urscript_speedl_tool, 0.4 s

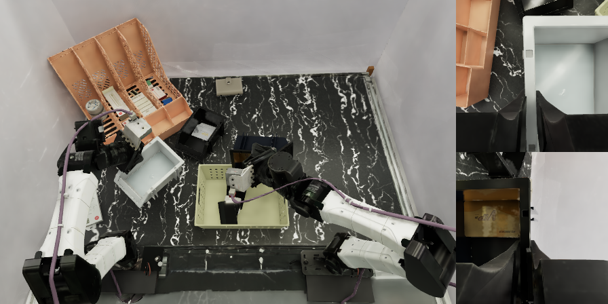R 44 772 464, -60 34 73, -6 -92 38, 8. L -292 798 463, 44 68 59, 72 13 -68, 8. Camera 984, -3 86 51, 100 4 0

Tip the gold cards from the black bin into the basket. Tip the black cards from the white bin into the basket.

speedl(in_tool([0.052, -0.006, -0.016, -0.37, 0.36, -0.51]), a=5) # right
rq_move(255) # right
speedl(in_tool([-0.136, -0.038, 0.098, 0.05, 0.02, -0.46]), a=5) # left
rq_move(255) # left
